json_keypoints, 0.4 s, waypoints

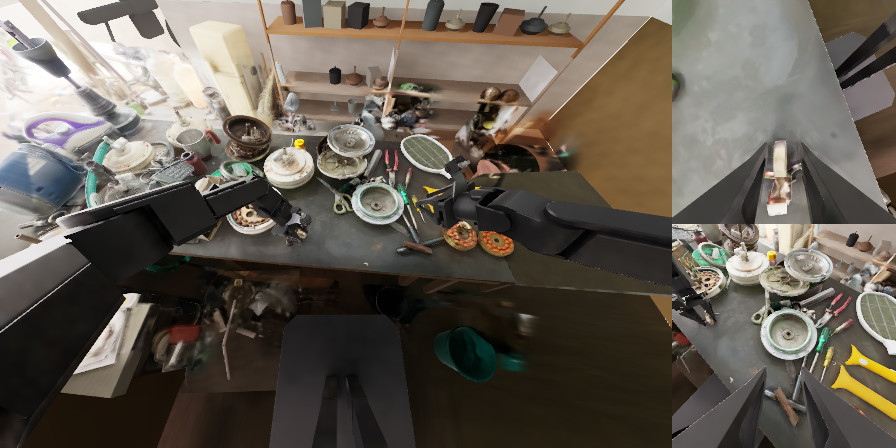R 507 -201 214, 62 44 -65, 58 -81 0, 40. L 507 144 21, -19 -46 -87, -92 38 0, 37. Base. Camera 216 25 600, 50 0 -86, 0 -100 0
{"right": {"points": [432.8, -254.6, 291.9, 490.0, -177.1, 214.4, 524.8, -225.6, 214.6]}, "left": {"points": [529.3, 199.4, 124.8, 480.7, 154.6, 20.7, 533.0, 133.0, 21.0]}, "base": [0.0, 0.0, 0.000]}

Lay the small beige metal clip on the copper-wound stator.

{"right": {"points": [432.9, -254.6, 292.0, 490.0, -177.1, 214.3, 525.1, -226.0, 214.6]}, "left": {"points": [531.0, 197.8, 121.9, 489.0, 149.8, 18.1, 527.9, 134.0, 18.2]}, "base": [0.0, 0.0, 0.001]}
